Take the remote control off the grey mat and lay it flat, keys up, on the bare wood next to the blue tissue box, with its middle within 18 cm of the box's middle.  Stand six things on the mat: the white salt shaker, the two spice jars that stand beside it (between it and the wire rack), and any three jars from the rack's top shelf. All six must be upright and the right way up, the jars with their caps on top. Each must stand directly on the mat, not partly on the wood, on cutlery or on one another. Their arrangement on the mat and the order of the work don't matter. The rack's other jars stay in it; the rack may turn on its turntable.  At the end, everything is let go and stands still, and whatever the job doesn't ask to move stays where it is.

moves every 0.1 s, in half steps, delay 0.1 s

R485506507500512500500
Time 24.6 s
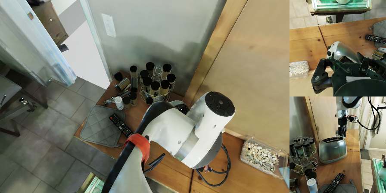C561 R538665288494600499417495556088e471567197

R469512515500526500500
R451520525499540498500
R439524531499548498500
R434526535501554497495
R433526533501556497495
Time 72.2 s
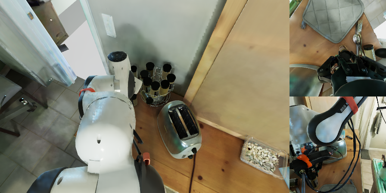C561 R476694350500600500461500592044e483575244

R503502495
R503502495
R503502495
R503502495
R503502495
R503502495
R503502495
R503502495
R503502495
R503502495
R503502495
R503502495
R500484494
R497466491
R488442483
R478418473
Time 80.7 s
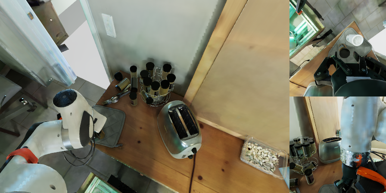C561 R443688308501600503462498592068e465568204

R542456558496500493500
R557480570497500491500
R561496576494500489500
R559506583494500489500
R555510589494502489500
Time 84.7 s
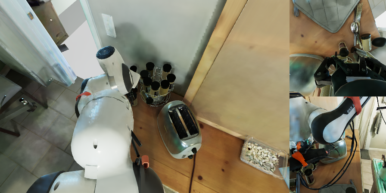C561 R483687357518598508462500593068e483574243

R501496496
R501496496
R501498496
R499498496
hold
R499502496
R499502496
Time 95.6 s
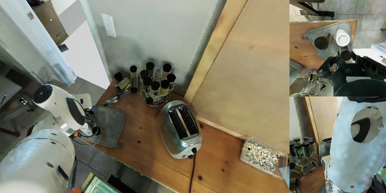C561 R430693328511598518412501548053e468569225

R498502501501500502510
hold
hold
hold
hold
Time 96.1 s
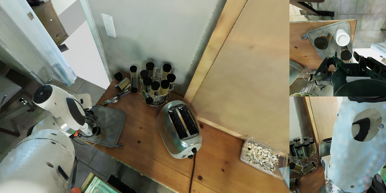C561 R430693328510598519412500548068e468569225

hold
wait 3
R500480500
R500458500
R506432504
R513412508497496499500
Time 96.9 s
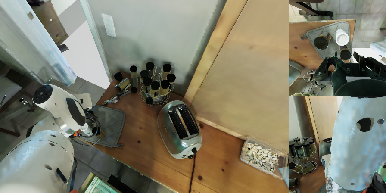C561 R430691329509598520413499549068e468569224

R534412520495488497500
R548420530495482497500
R558436540493476498500
R563448544491474499500
R562454547491474499500
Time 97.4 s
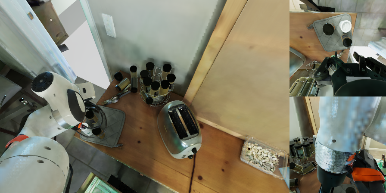C561 R438678335509597522409499542068e467568217

R560454547490474501500
R556454549490474501500
R555456551490472501500
R552458554491472503500
R552460554491472503500
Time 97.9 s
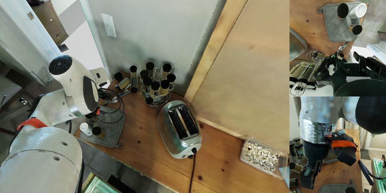C561 R452668344508597523404501529068e470567218

R553462556489472504500
R553462558489472504500
R551464559489472504500
R552464561489472506500
R552464561491472505500
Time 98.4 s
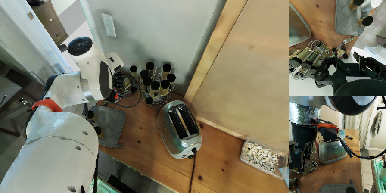C561 R465660353506597523401502515068e473568223

R553462563491472505500
R553462563491472505500
R553462563489472506500
R553464563489472506500
R553464564491472505500
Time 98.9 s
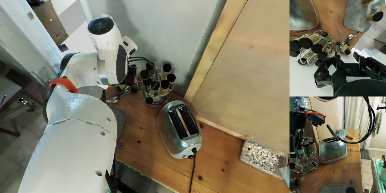C561 R478652363503597523400503501068e477569229

R556466566492470507500
R558470565492470507500
R562478559492474507500
R560486554492476507500
R546494542492482507500
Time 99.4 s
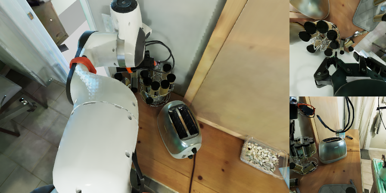C561 R491645372501597523401503488068e483572238

R539502533492486507500
R530506526492490507500
R526508521494492506500
R523508518493492504500
R520508515493492504500
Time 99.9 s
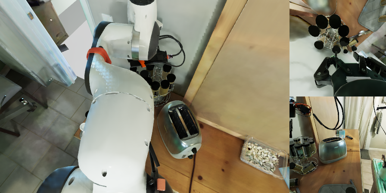C561 R500644377499598522401503484068e487575243

R510508511493492504500
R509508509493494504500
R509510508493494504500
R511510507495494504500
R513510508495494504500
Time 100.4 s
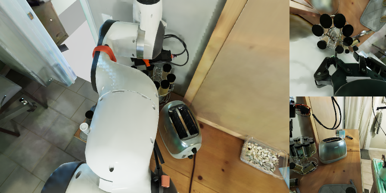C561 R504645377499598521401502484068e488576244

R509510508495494504500
R505510509495494504500
R499508509495492504500
R497508509495492504500
R495506510495494504500
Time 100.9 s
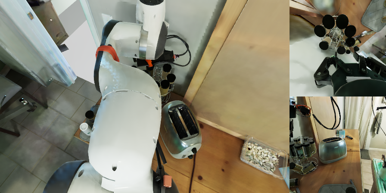C561 R506645377499598521401502483068e489576245

R494506508495494504500
R494506508495494504500
R494504506497496503500
R493502504
R492500503
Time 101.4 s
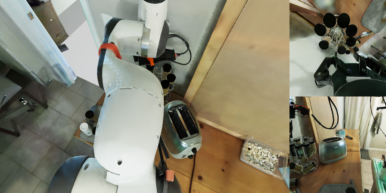C561 R506646378497598519402501481068e490577247

R496498499
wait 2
R503500497
R503500497
R501500496
hold
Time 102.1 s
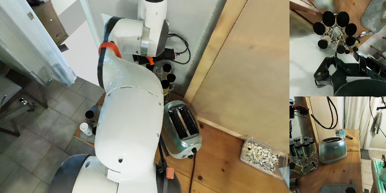C561 R505646379496598519402500480068e490578247

hold
hold
hold
hold
hold
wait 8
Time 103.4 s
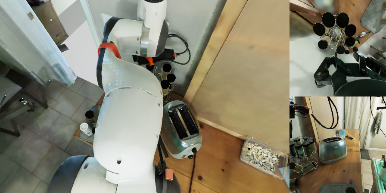C561 R505646378497598519402500480068e490577247

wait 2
R509508508504500501500
R519514513507498502500
R524518515509498503500
R524520515509496503500
R519522513509496501500
R511524509506496500500
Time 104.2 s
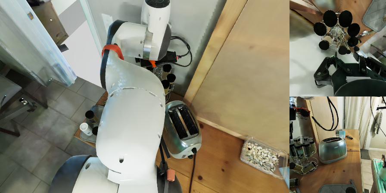C561 R508648379496598521402500481068e490577247

R506524506504496501500
R504524507
R504522507
R504516507502494499500
R505518509502494499500
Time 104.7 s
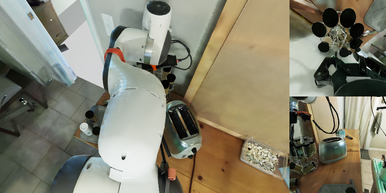C561 R508653379495597522402500481068e491577247

R505518509504496499500
R506518511
R506514511
R507508508
R508504510
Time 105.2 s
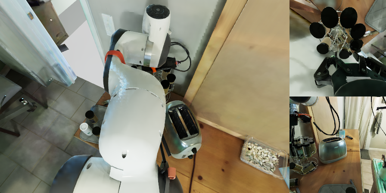C561 R508655379495597522402500481068e491577247

R508504510
R506504511502496499460
R505504509502496499460
R503504508502496499460
R502504506501498502460
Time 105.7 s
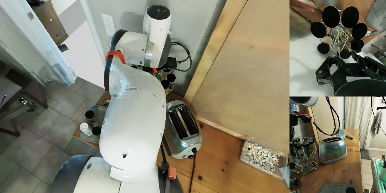C561 R509655380496597523402500480051e491577247

R499504504501498502460
R499504504501498502460
R497504503500500500460
R497504503500500500460
R497504503
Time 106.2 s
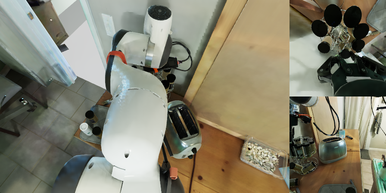C561 R509655380495597524402500479044e491577247

R499502503
R499502503
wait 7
R501484502
R501464502
R501436502
R500408500
R499384498
R497374497
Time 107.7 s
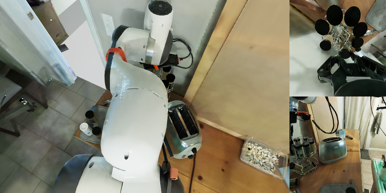C561 R509650381495597524402500479044e491578247

R496372493
R496376487
R484390470
R470404453496500501490
R452432432496498501490
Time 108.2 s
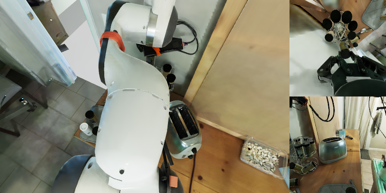C561 R509631381495597525402501478044e491577246

R438452415496496501490
R433468400496496499490
R433480387495494497490
R435488382497494497490
R437496382499494498490
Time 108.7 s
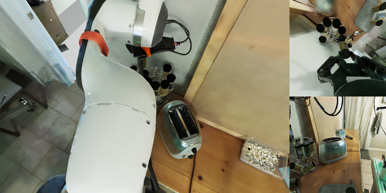C561 R498626372493597524403499475044e486573238

R440506385499494498490
R444516390501494497490
R448528395503494497490
R450536401503494497490
R453544404503494497490
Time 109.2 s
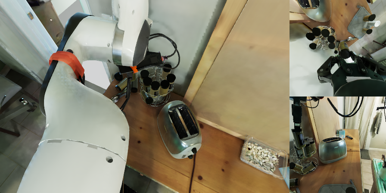C561 R486630357491597521405498470044e477568224

R457548409503494497490
R460552412505494496490
R461554414506496498490
R461554416506496498490
R461554416506494498490
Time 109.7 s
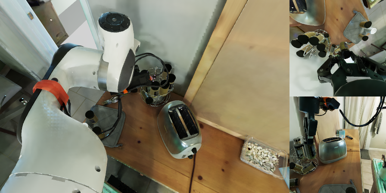C561 R477642346491597520406498466044e471567213

R462552418506494498490
R462552418506494498490
R463552420506494498490
R465552419506494498490
R465552421506494498490
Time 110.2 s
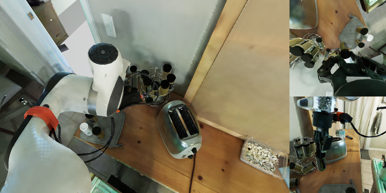C561 R468655335490598520408498461044e467567204

R466552423506496498490
R466552425506496498490
R467554427506494498490
R471558432506494500490
R475562439506496500490
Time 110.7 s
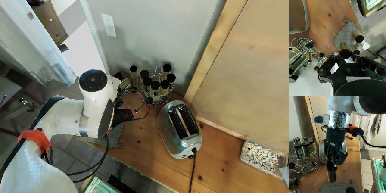C561 R460669324489598519410499457044e465568198

R486564452506498500490
R494560464
R500552475
R503544484
R504536492
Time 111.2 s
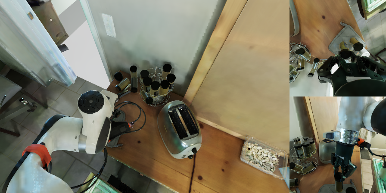C561 R457682317490597520410500456044e464568197

R503528495
R503522497
R501516497
R501512496
R501512496
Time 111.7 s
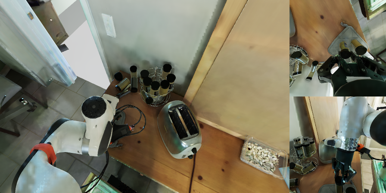C561 R457688317490597520410500456043e465568201

R503512495
R503510495
R503504495
R503498495
R503494495
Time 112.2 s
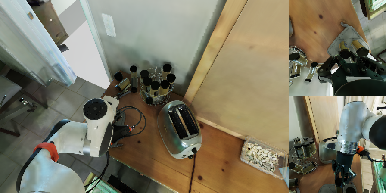C561 R457691317489597520410499456043e466567203

R503492495
R504492494
R504492494
R504492494
R505494496
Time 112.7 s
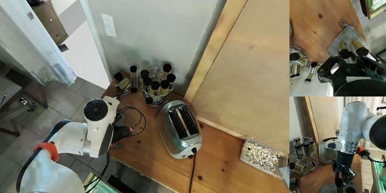C561 R457691317489597521410499456043e466567203

R503496497
hold
hold
hold
hold
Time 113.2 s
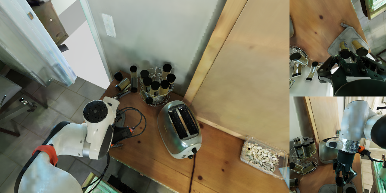C561 R457690316489597522410500456043e465568201

hold
R498506501
R498510501
R499510503500500500516
R499508503500500500516
R499506504500500500516
R497506505500500500511
R497506505
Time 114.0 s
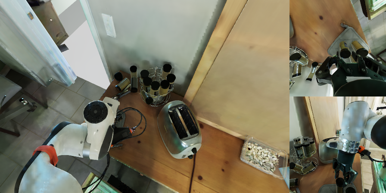C561 R457690316489597522410500456058e465568201

R497506505
R497506503
R497506503
R499504503
hold
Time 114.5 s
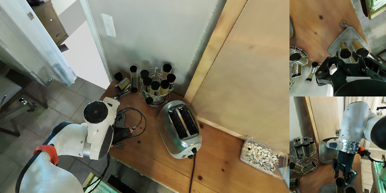C561 R457691316489597522410500456060e466568201

hold
hold
R499476503
R499452503
R504426507
R513406506496500499500
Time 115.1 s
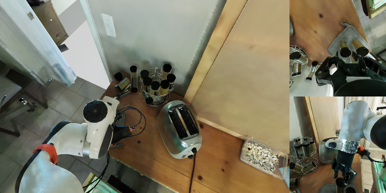C561 R457689317489597523410500456060e466568201

R531404517492498496500
R549410528491494492500
R561420539489494491500
R566430545487492492500
R566436552485490492500
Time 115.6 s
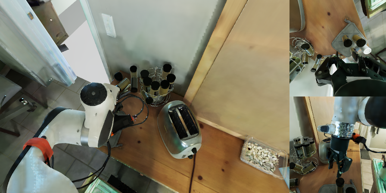C561 R461674323490597522412501453060e465568198

R565442556485490494500
R566444558484490495500
R566444558483490493500
R566442558483490493506
R565440561485490492506
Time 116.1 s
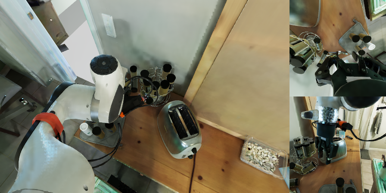C561 R471663333492598516414502448060e469567207

R565440561485490492505
R566440560485490492500
R569444561483490493500
R570446563483490493500
R573454566485490492500
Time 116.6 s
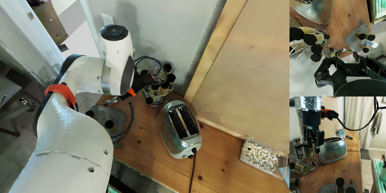C561 R480652345495599511418502443066e474567219

R576460570485490492500
R576472570485490492500
R573482566485490494500
R562488553485492494500
R555494545488496496500
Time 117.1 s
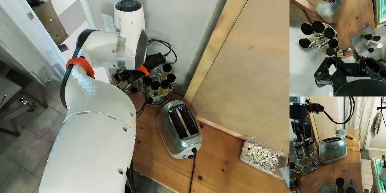C561 R491647357497600505422501438066e481571234

R548498537490496495500
R544498530492498494500
R541496522492498494500
R537494517492498494500
R530492509492498494500
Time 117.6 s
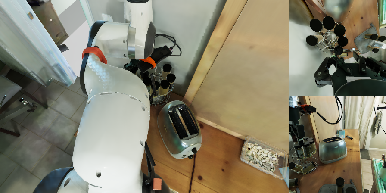C561 R496649365498600503423500436066e486575243

R527494506494498496500
R527496504494500496500
R528498503494500496500
R529500505494500494500
R528498501494500494500
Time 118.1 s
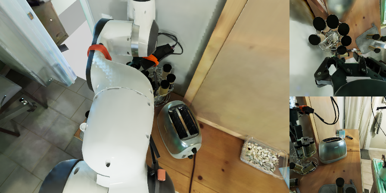C561 R498650367498600502423500436066e487576246

R523496499494500496500
R520492496494500496500
R519490494494500496500
R518488492494500496500
R518488490494500496500
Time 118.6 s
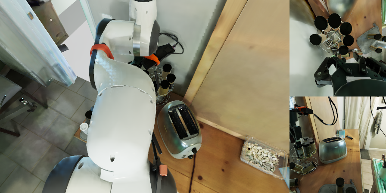C561 R499651368498600502423499436066e488577248

R515490493496500495500
R509494497
R504498499
hold
hold
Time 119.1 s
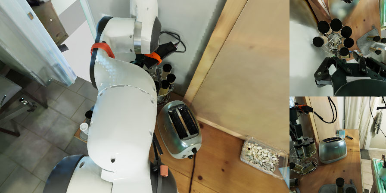C561 R502649367500600500423500436066e488578248

hold
hold
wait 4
R502510499500498500500
R504520501
R504520501
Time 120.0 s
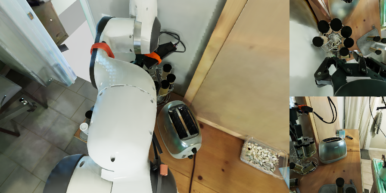C561 R502650367500600500423500436066e488578248

R503526501
R501526502
R501526502
R501524502
R501526502
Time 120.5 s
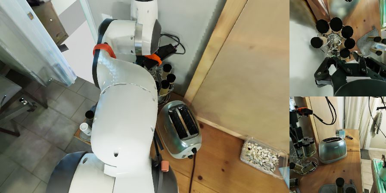C561 R502653367500600498424498436066e489578249

R501526502
R501526502
R501520502
R501514502
R501510502
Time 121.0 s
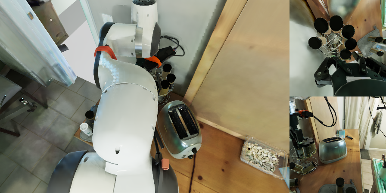C561 R502656367499600498424498435066e489579250

R501510502
R501508497504496499460
R501504496502498499460
R502498493502498499460
R502494493502500499460
